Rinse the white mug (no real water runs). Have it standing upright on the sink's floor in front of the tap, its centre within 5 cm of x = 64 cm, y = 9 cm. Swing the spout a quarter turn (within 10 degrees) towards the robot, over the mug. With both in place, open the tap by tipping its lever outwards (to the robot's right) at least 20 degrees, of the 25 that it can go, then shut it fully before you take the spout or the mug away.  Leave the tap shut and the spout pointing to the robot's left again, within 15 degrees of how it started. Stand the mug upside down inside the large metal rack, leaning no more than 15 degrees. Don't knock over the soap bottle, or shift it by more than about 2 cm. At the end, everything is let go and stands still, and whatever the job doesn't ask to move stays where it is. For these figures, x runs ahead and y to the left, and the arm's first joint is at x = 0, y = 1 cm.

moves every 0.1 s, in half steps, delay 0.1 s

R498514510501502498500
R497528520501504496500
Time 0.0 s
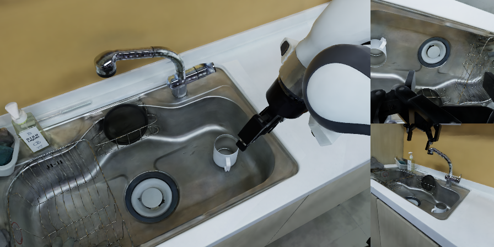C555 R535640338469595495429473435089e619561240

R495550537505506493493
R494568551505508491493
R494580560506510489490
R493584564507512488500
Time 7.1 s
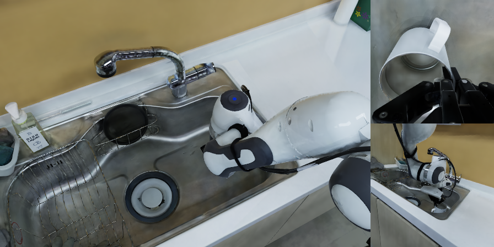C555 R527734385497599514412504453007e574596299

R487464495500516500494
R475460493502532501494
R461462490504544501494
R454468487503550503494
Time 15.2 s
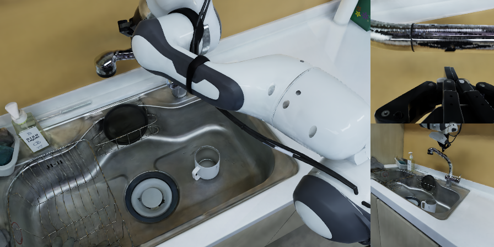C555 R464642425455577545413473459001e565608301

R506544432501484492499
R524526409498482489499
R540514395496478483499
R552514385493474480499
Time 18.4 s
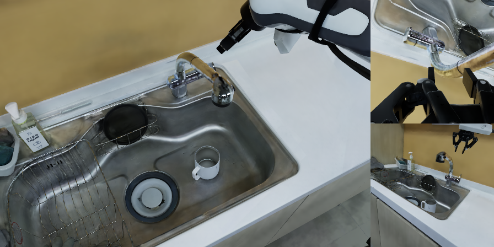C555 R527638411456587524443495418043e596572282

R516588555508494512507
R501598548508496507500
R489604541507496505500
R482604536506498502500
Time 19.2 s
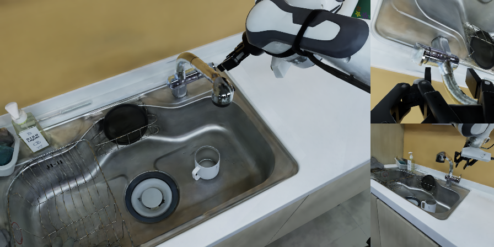C555 R529663418451583526445494417050e594579292

R481566555
R479556562506498502500
R476548564505498504500
R475546565505498504500
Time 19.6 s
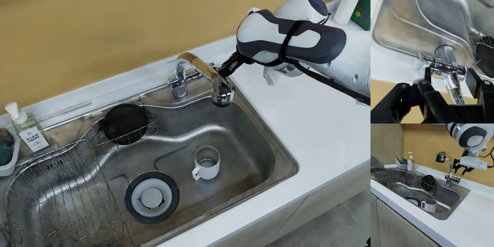C555 R527672422451584526445494417050e591584297

R479538556506498502500
R482538553
R482536549
R482534547
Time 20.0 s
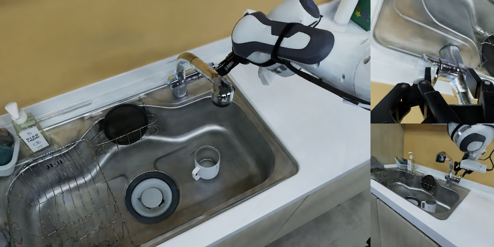C555 R525676426451583526445494417050e590588301

R484532543
R484532541
R487532540
R487532540
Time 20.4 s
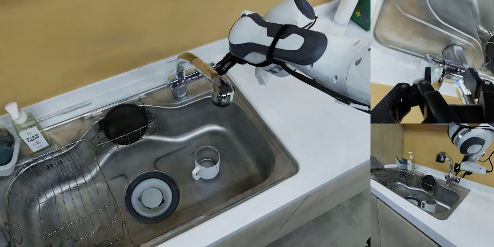C555 R523679429451583526445494417050e589591303

R488530538
R489526534
R491522531
R492518527
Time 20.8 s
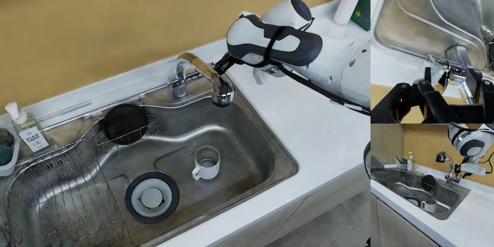C555 R523681430451583526445494417050e588593305

R493516523
R494516521
R494518521
R495518519
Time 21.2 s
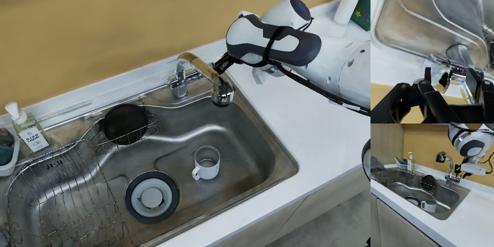C555 R522681431451583527445494416050e588594306

R496514516
R498506510
R498498506
R499494502
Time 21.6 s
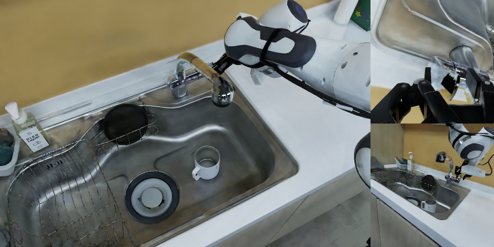C555 R522683434450583527446495416050e587597307

R501494498
R501498496
R502500494
R502500494
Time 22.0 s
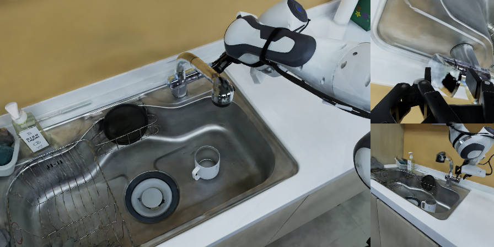C555 R521683434450582527446495416050e587597307

R502500494
R502500494
R502500494
R502500494
R502500494
R502500494
R502500494
R501500496
R501498496
R501498496
hold
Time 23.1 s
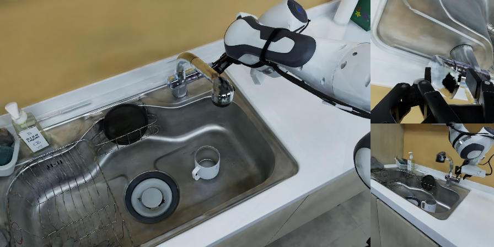C555 R522683434450582527446495416050e587597307

hold
hold
hold
hold
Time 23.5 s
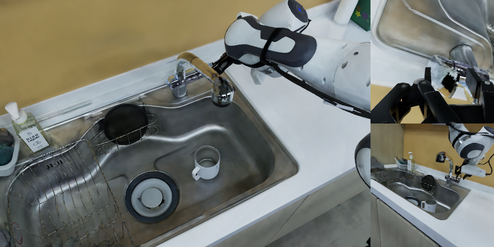C555 R522683433450582527446495416050e587596307

hold
R502500507
R505500510
R507500515
R507500520
R505500521
R503502525
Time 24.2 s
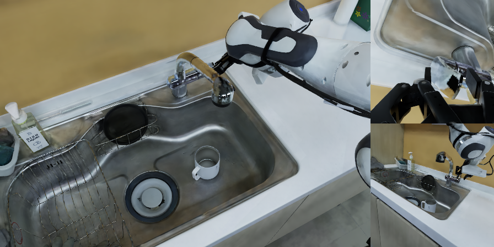C555 R523683434451583528445496416050e588596307

R505504527
R504506529
R506508530
R505512532
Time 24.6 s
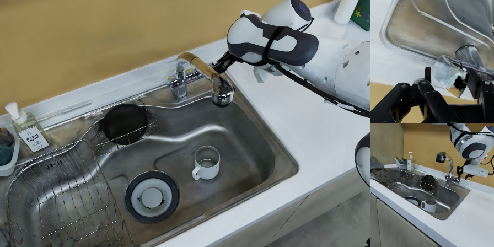C555 R525682436451583529445496417050e588597307

R504512529
R505512532
R507514533
R507514533
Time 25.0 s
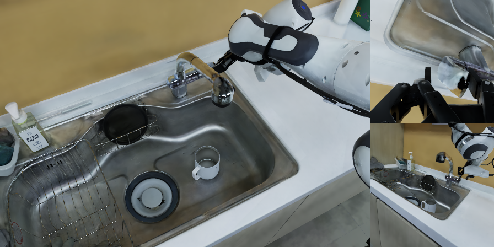C555 R526683437451582529445496417050e588598309

R509514533
R509514533
R510514531
R510514531
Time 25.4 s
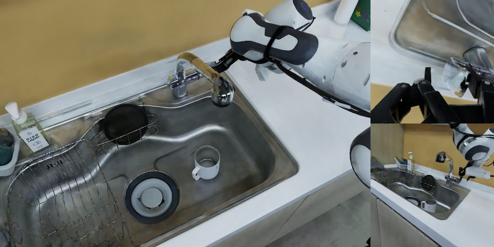C555 R527684439451582529445496417050e588600310

R509514533
R510514531
R509516533
R509516533
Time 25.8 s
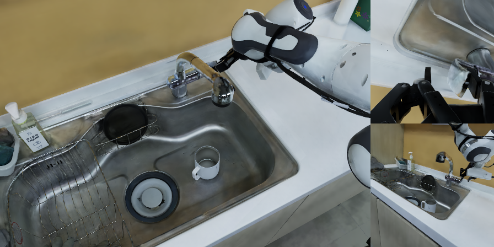C555 R528685441451582529445496417050e589602311

R507516533
R509516533
R509518533
R510516531
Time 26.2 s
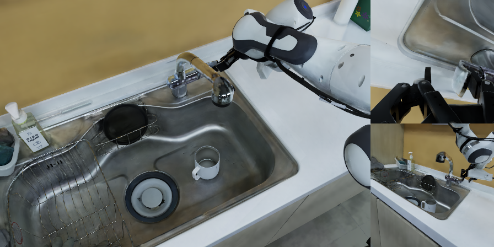C555 R529687443451582529445496417050e589605313

R510516531
R513518535
R516520538
R519522539
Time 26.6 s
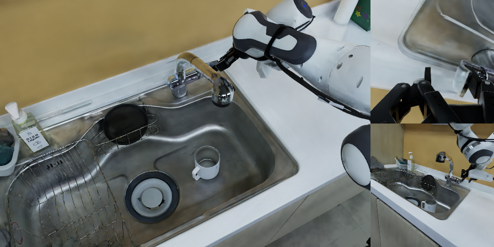C555 R528687444450582527446495416050e589607314

R524524543
R500500500500500500500
R500500500
hold
